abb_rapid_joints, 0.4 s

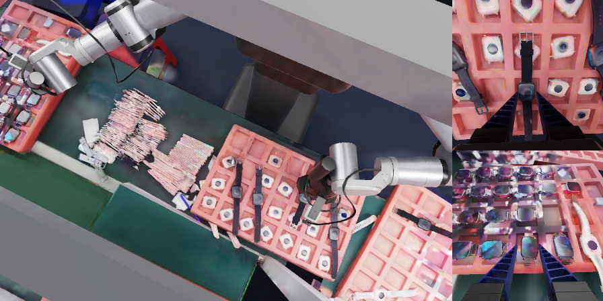R joints -29 -52 -14 -41 -8 59 -25, 303 -771 78, 4 -68 -73, -100 -3 -2, 46. L joints -32 68 -54 -130 44 75 21, 279 228 58, 24 -2 -97, -1 -100 2, 41. Camera 453 14 1086, -19 -9 -98, -42 91 0
T_ROB_R: MoveAbsJ [-28.6,-51.9,-13.8,-40.5,-8.0,59.2,-24.8], vmax, fine, tool0;
T_ROB_R: g_MoveTo 46.4;
T_ROB_L: MoveAbsJ [-31.9,68.2,-53.5,-129.6,43.6,75.5,20.6], vmax, fine, tool0;
T_ROB_L: g_MoveTo 41.3;

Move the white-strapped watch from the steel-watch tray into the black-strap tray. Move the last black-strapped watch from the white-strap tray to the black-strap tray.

T_ROB_R: MoveAbsJ [-25.5,-53.7,-15.5,-48.5,-10.0,65.2,-25.5], vmax, fine, tool0;
T_ROB_R: g_MoveTo 46.8;
T_ROB_L: MoveAbsJ [-34.0,70.7,-51.1,-133.0,48.4,78.1,20.1], vmax, fine, tool0;
T_ROB_L: g_MoveTo 47.4;
